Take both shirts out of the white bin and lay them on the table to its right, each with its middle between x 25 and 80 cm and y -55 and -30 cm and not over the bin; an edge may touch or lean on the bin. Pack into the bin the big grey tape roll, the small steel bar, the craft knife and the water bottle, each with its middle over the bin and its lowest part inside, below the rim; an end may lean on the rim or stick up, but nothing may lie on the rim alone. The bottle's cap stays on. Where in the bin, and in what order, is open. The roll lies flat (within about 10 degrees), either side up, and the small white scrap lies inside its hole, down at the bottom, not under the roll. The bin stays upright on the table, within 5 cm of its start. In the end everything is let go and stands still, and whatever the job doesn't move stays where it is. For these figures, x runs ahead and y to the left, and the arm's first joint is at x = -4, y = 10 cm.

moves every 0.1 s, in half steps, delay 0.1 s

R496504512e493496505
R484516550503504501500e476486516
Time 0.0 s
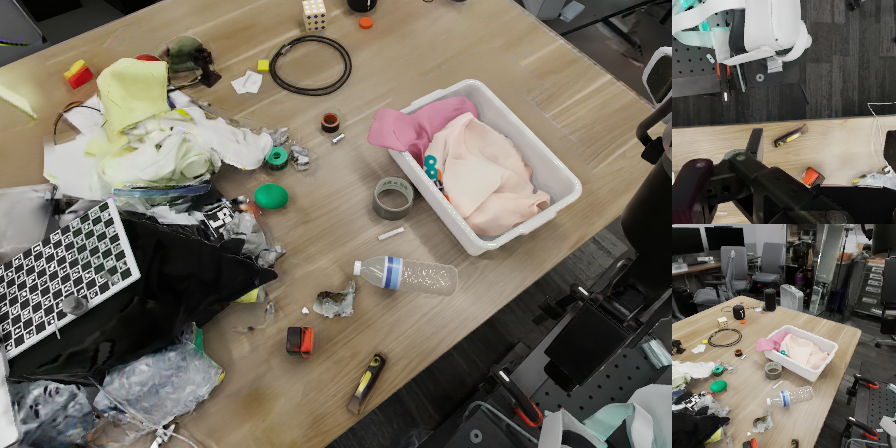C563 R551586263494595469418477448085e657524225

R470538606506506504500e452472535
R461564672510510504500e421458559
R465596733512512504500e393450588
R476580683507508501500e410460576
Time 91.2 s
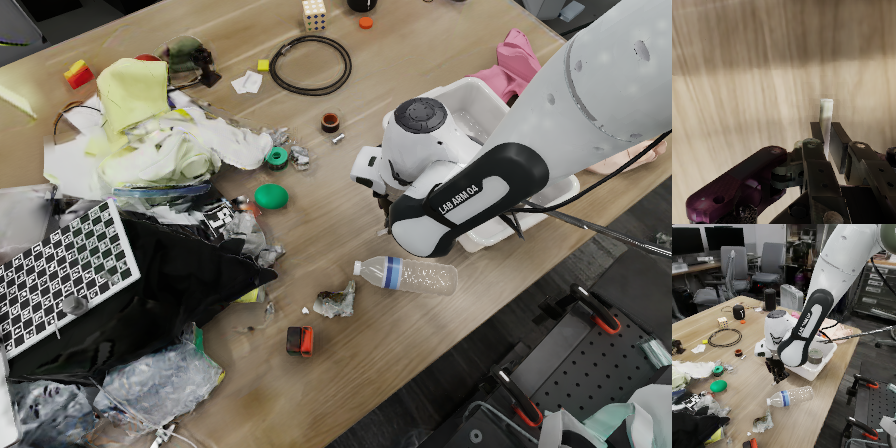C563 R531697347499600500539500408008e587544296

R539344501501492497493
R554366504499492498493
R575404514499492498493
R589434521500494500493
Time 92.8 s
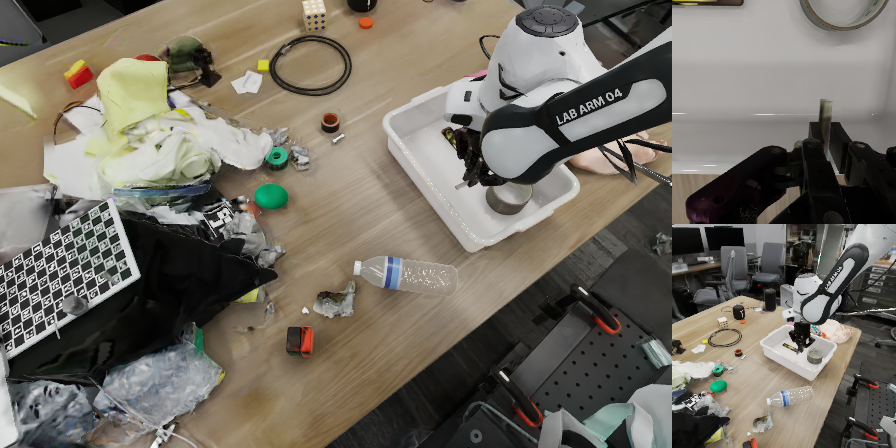C563 R568675360501600499548498413008e610528291

R538578523
R531590522
R524594520
R512572519
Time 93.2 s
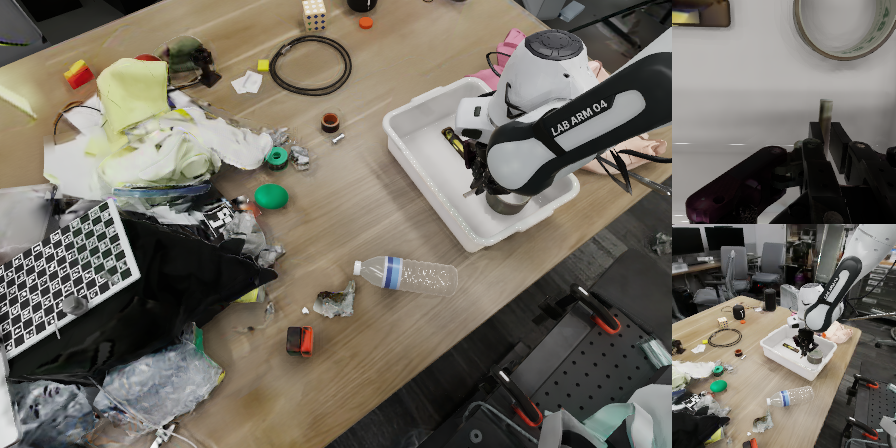C563 R574686361501600498549498413008e609532297

R506564519
R499554524
R497550525
R497540525
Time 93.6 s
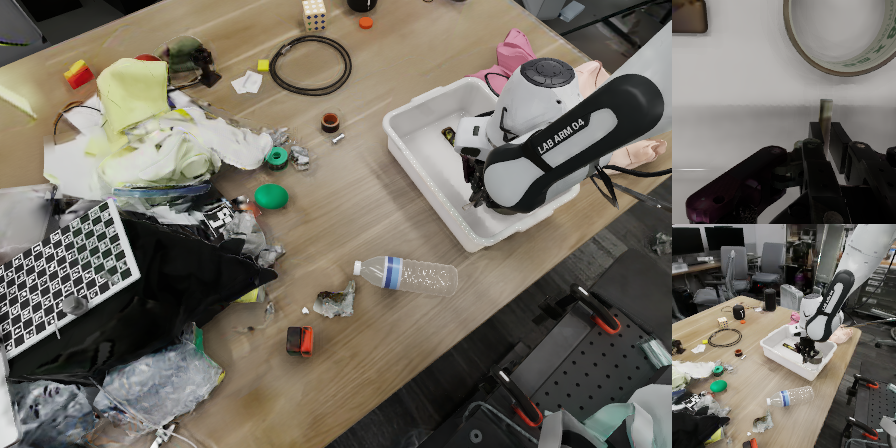C563 R576696360500600498549498413008e607538303

R497536525
R499530524
R499528524
R499520524
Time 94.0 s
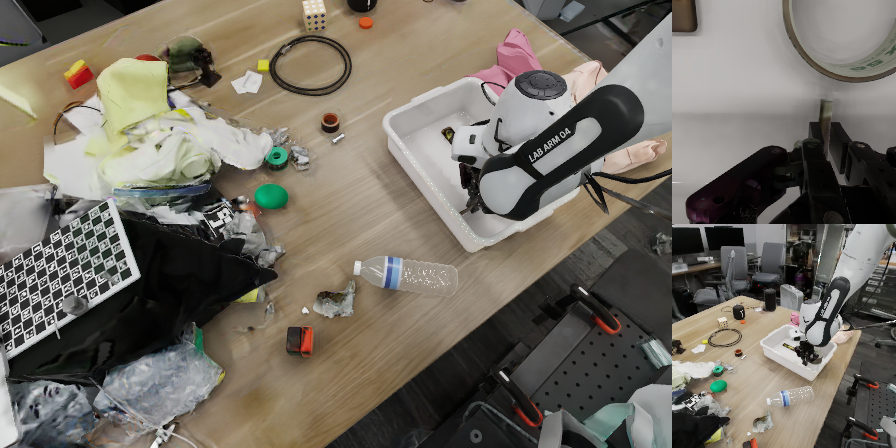C563 R576701360500600498549498413008e605541306

R501514519
R504508516
R505504513
R506500510
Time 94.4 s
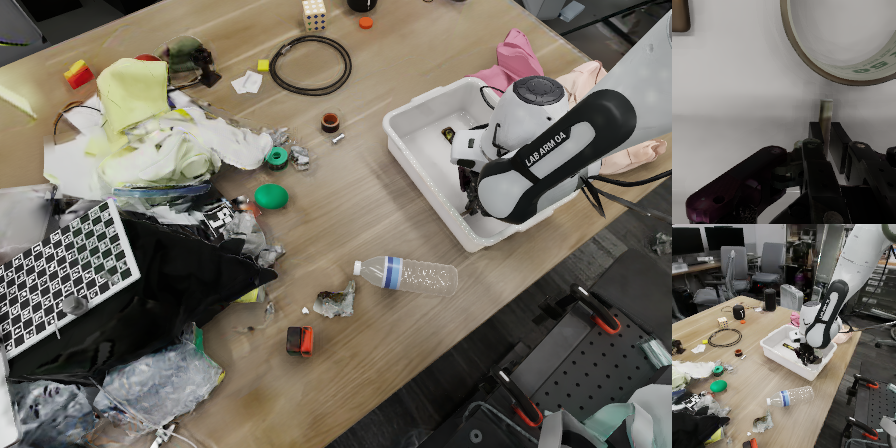C563 R576703359500600498549498413008e605543307

R508500508
R509500505
R509500505505500502515
R508498508505500502515
R506498510504500500514
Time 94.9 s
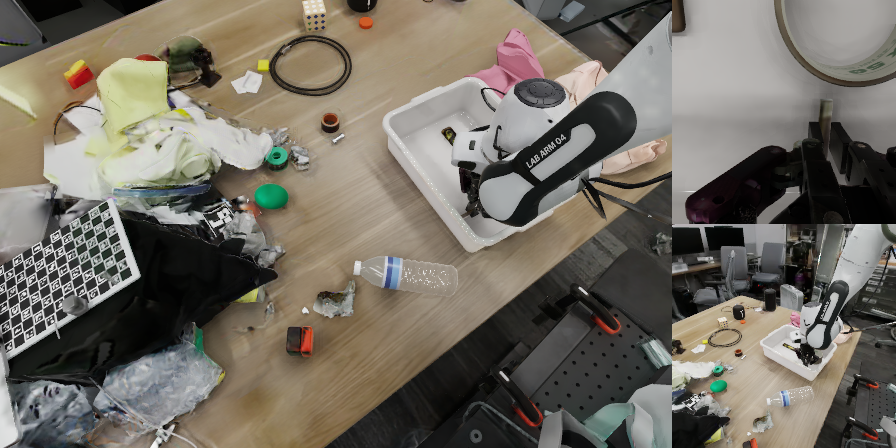C563 R576704359500600498549498413013e605543307

R504496509504500500505
R502496510
R504496509
R504498505
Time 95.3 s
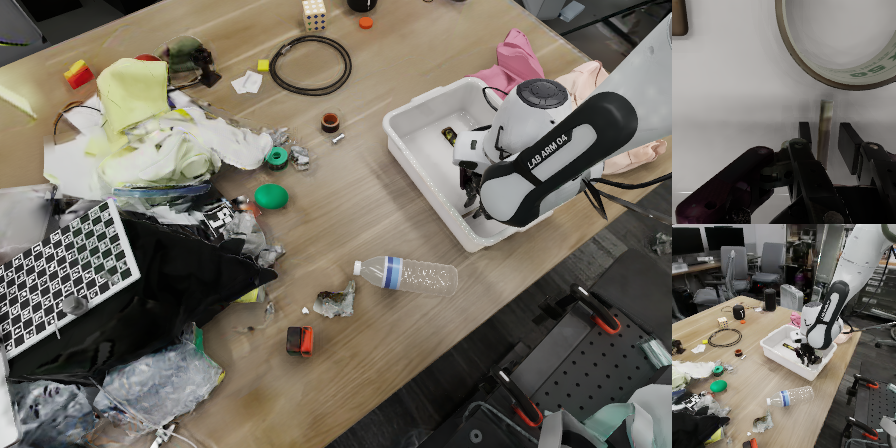C563 R577704359499600499549499413023e605543307

hold
hold
hold
hold
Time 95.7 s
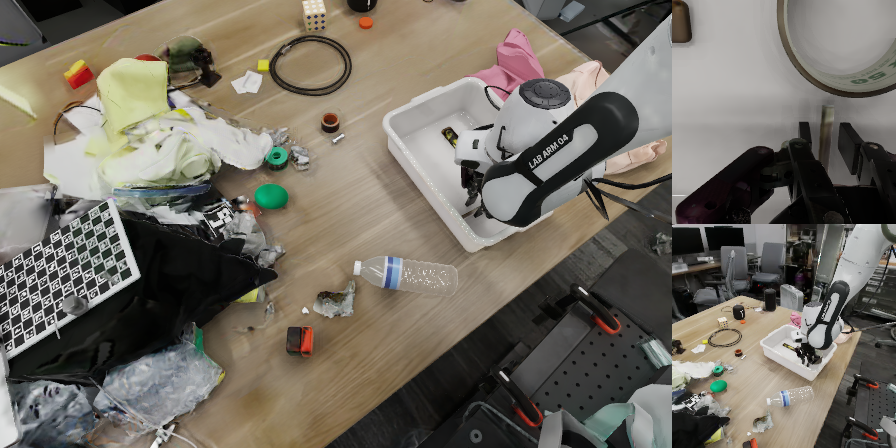C563 R577704360499600500549500413023e605543307

hold
hold
hold
hold
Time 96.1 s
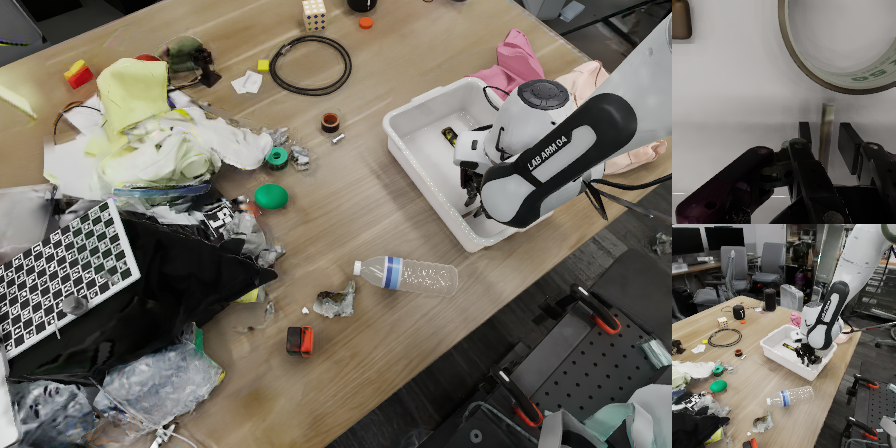C563 R577704360500600500549500413023e604542307

hold
R500476500
R500452500499498503500
R500410500
R502376495495494504500
R499354487493494503500
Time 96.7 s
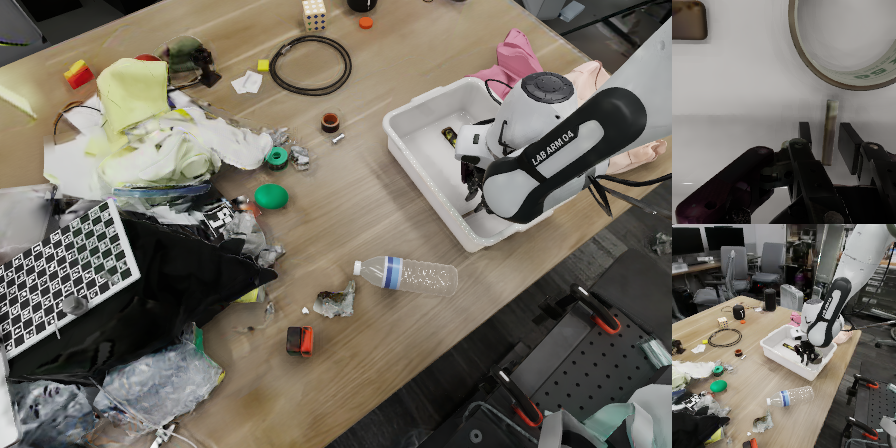C563 R576698361499600501550502413023e606539304

R497344482493494503500
R482364468493494503500
R468386455493494505500
R448424442493496505507
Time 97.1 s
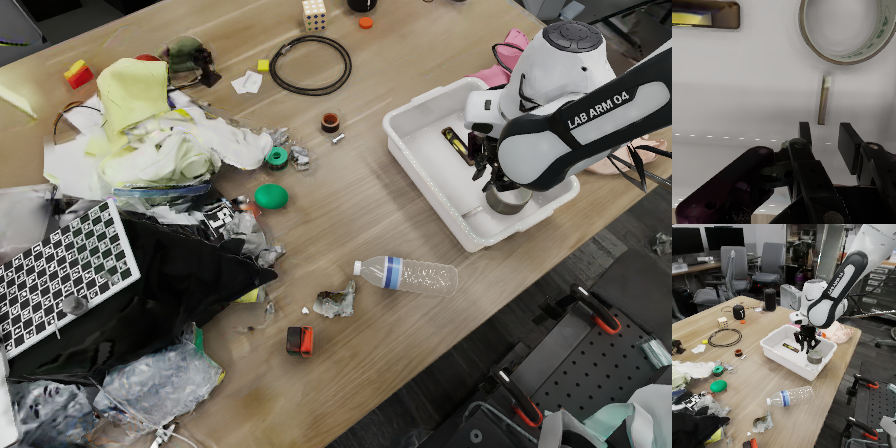C563 R574678361498600500552502415023e613528293

R435454436493496503507
R436474440493498503505
R430486440493500503500
R426492442493500503500
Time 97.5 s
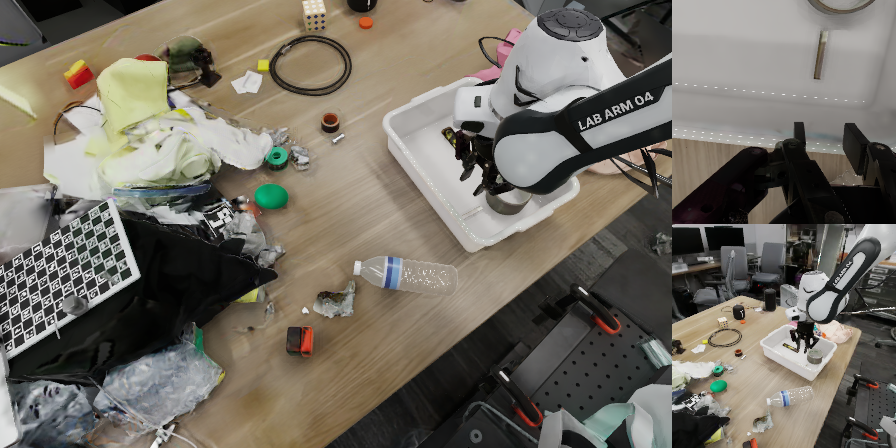C563 R565671354496600499556502417030e614524285

R419492441493502503500
R440494455492502501500
R437494457492504501500
R432494457492504501500
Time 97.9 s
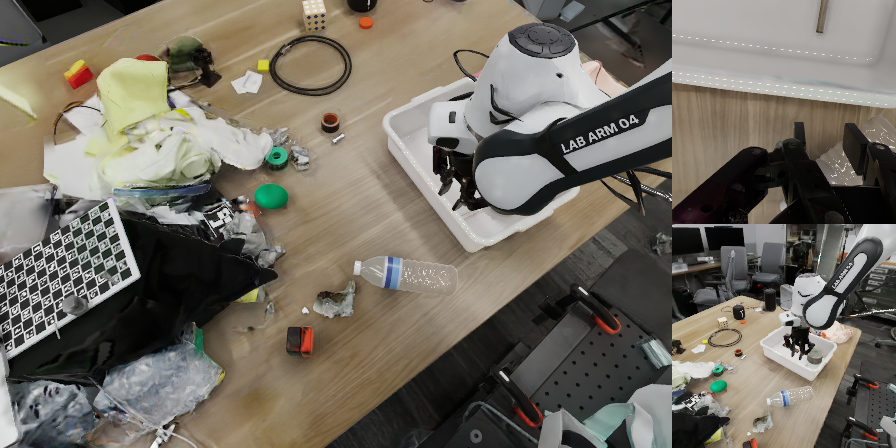C563 R554671346494600498558502418030e611524284

R419494451493502503500
R433496463494502502500
R428498463494502500500
R422500463492504501500
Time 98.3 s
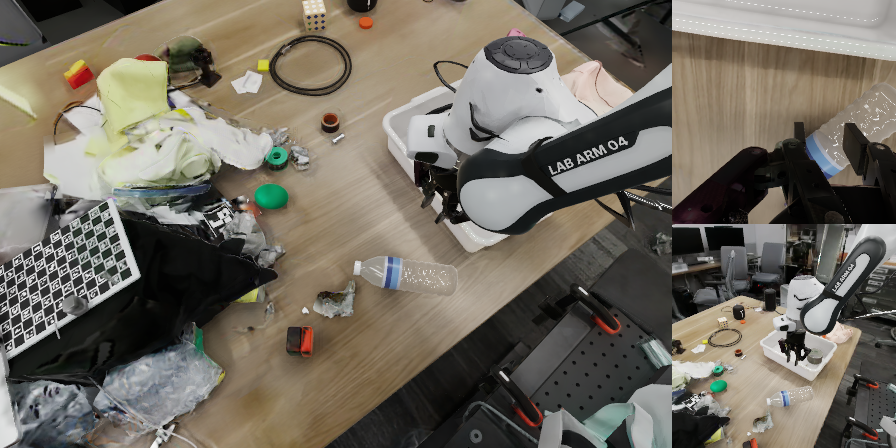C563 R546670339493600497559502419030e609524282

R411500459493502503500
R426502468492502501500
R423504465492502501500
R420506464492502501500
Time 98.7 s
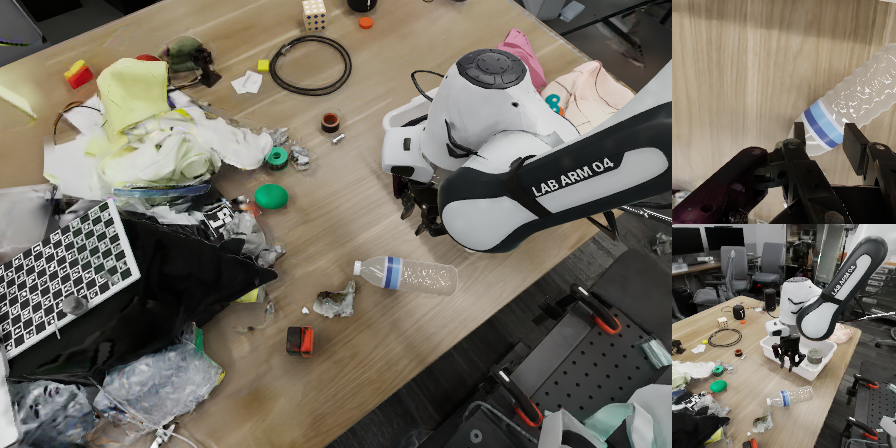C563 R536669333492600497560502420030e606524282

R411506457492502501500
R425506466491502499500
R423510465491502499500
R420512464491502499500
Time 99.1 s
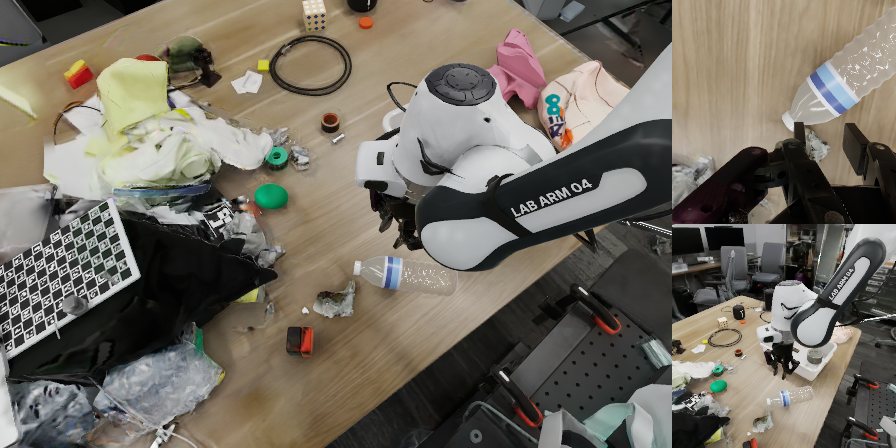C563 R526669327490599496561502421030e603526282

R411514459494502500500
R426514468493502499500
R423520467493502499500
R422524468494500500500
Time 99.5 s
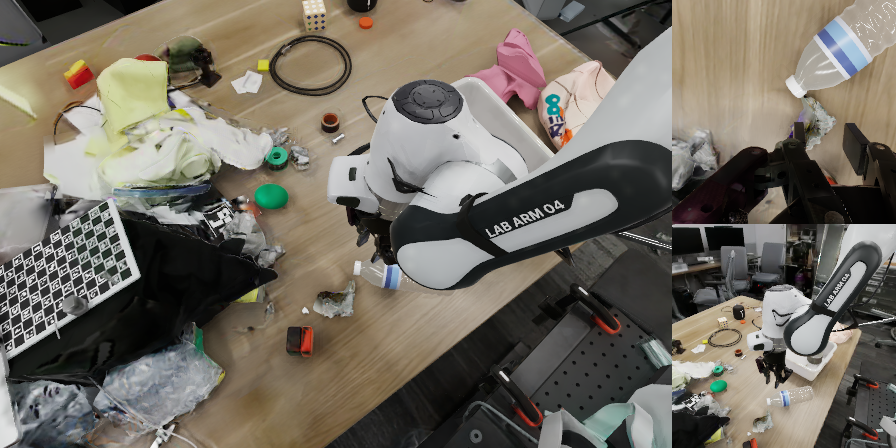C563 R516670321489599494562502422030e599528282

R413530463
R428526472
R427536470496500500500
R425546471
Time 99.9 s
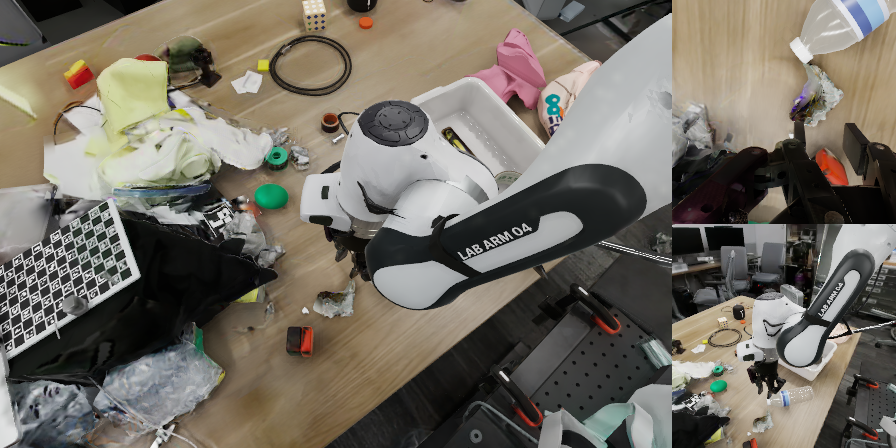C563 R507673315489599492563501423030e593531283

R417554467496500502500
R431546479
R434560482496502502500
R441568488496502502500
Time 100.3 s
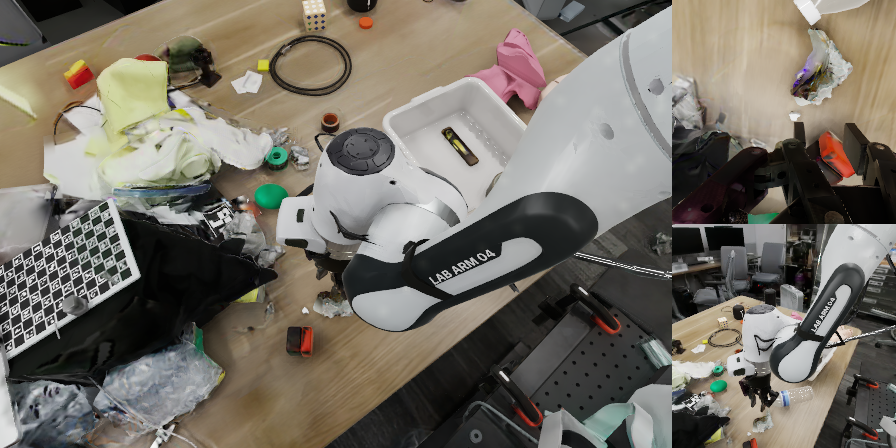C563 R499678309489599491565500424030e587536285

R444572491
R448568494497502503500
R455562497
R464554502
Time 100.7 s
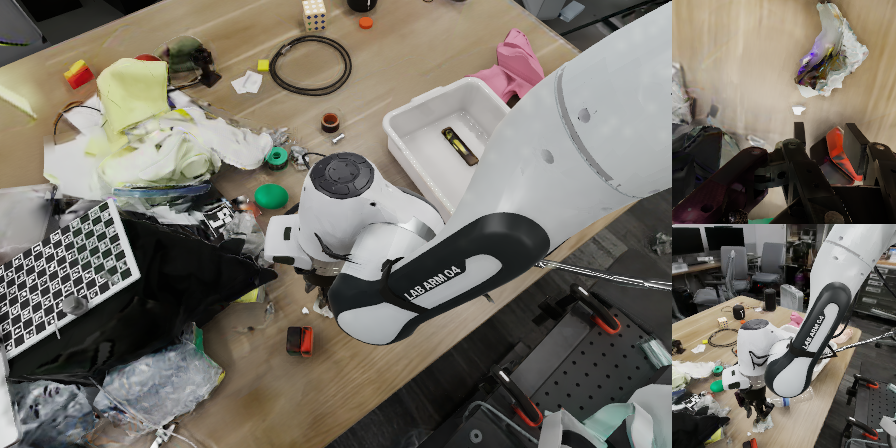C563 R494687305488599489566500425030e582542287

R469546504
R472538505
R474534504500502500500
R476530506
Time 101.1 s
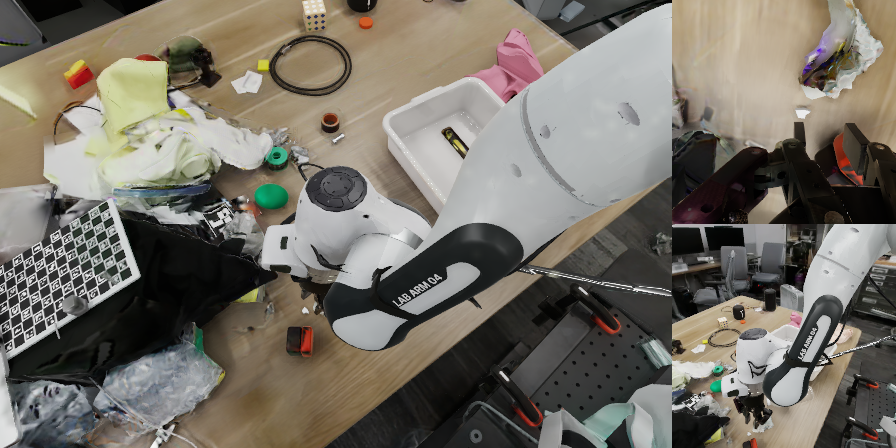C563 R493692305487599489566500425030e578546289

R476530506
R476530506
R478528505
R479522507
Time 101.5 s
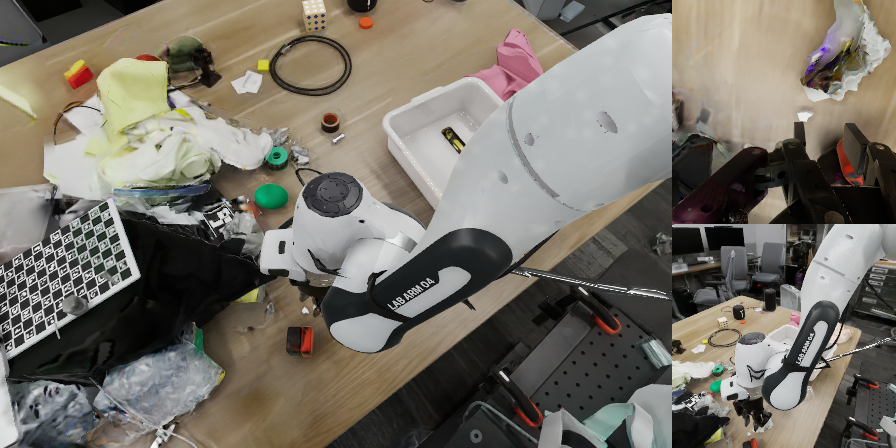C563 R492695304488599489567500426030e577548290

R481516506
R482512508
R483510507
R483510507
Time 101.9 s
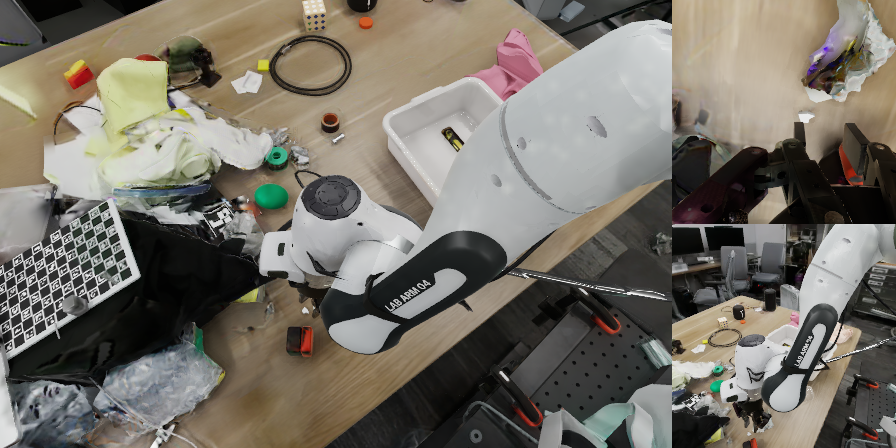C563 R491696304487599489567500425030e576550290

R485510506
R491510504
R494506502
hold
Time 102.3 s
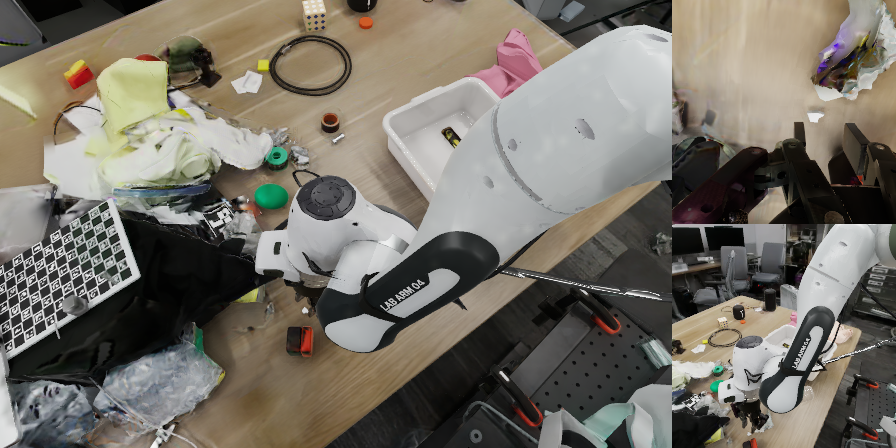C563 R489698305487599489565500424030e575551290

hold
R502496499
R504496498
R504496498
R504496498
R504496498
R504496498
R504496498
R504496498
R503510497
R501520497
R501522497
R500528496
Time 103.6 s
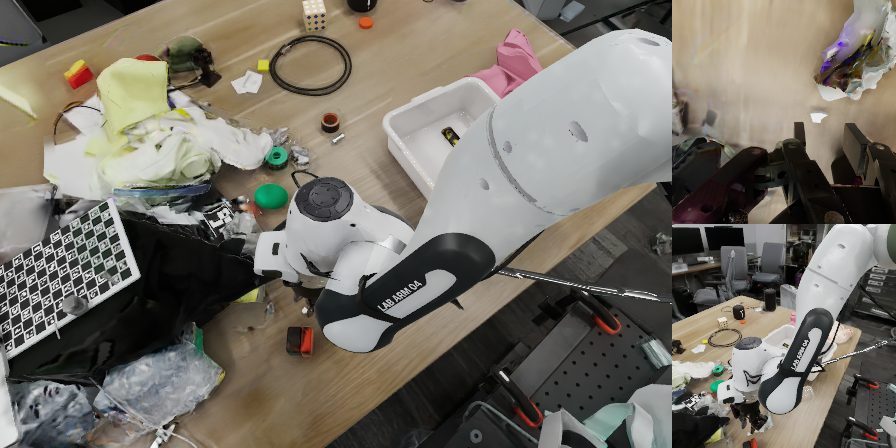C563 R489698305487599489565500424030e575552291

R497532497
R493532499
R490530502
R486528504
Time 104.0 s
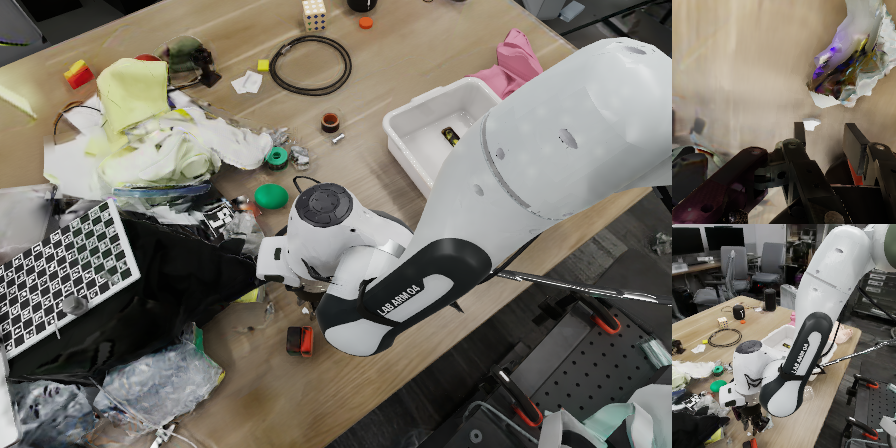C563 R490701304489599489566499425030e574553291

R486530502
R484528502
R486526502
R486520502
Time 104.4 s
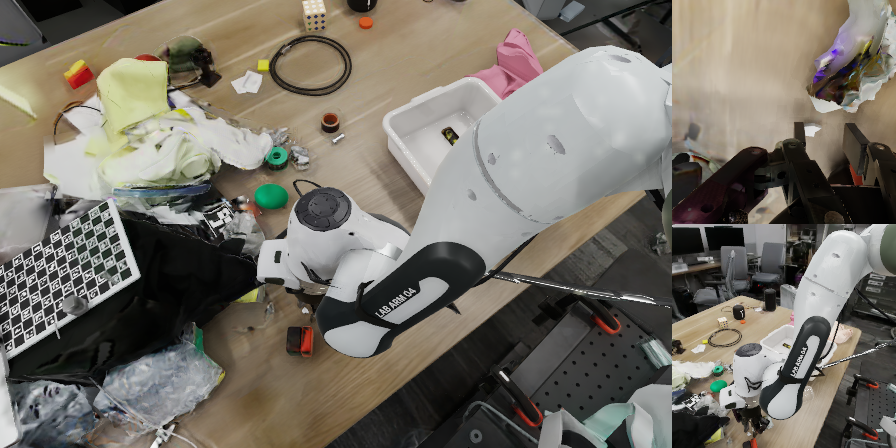C563 R490703304489599489566499425030e573555291

R486516504
R487514505
R487512505
R487512505
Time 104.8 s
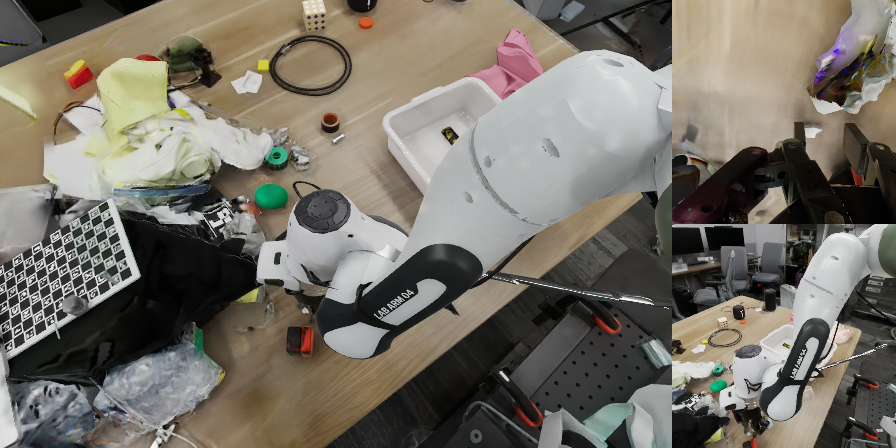C563 R490704304489599489566499425030e572556291

R490512502
R492510501
R496506500
hold
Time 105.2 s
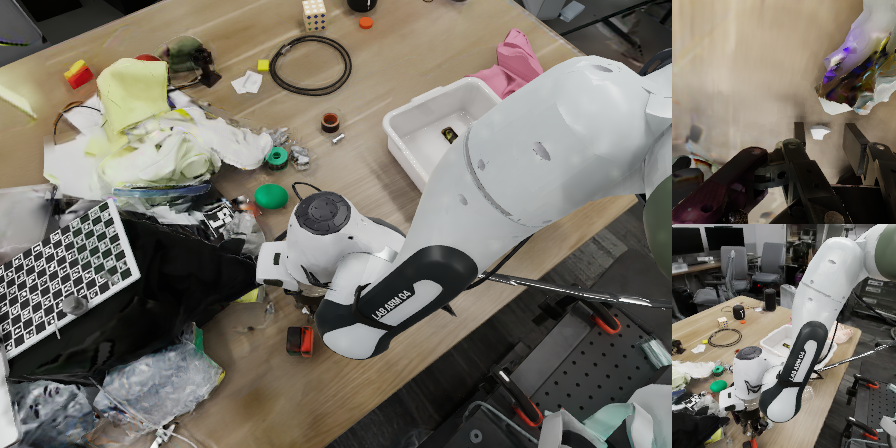C563 R488706304487599489565500424030e572557292

hold
hold
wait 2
R500500500500500500470
R500500500500500500470
